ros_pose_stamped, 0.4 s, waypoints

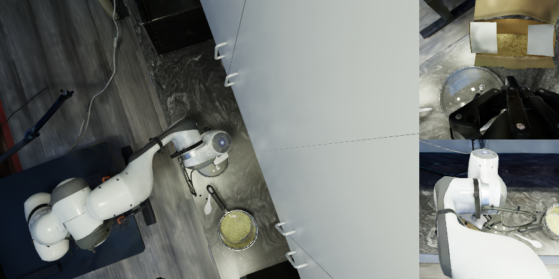R 651 96 127, -20 14 -97, 56 83 0, 0. Camera 662 19 1404, 2 6 -100, 93 -36 0
pose: {position: {x: 0.6506, y: 0.0963, z: 0.1265}, orientation: {x: -0.293, y: -0.948, z: -0.036, w: 0.117}}
gripper: {position: 0.0002}

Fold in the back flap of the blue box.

pose: {position: {x: 0.6439, y: 0.1028, z: 0.1307}, orientation: {x: -0.294, y: -0.948, z: -0.035, w: 0.115}}
gripper: {position: 0.0000}
